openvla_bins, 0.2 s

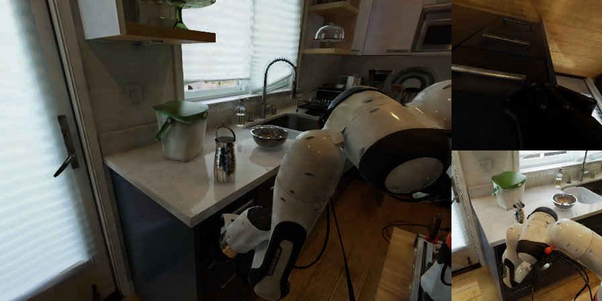R -50 389 789, -41 64 65, -56 38 -73, 0. Camera 419, 1 -93 -37

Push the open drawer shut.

137 130 121 127 129 127 1
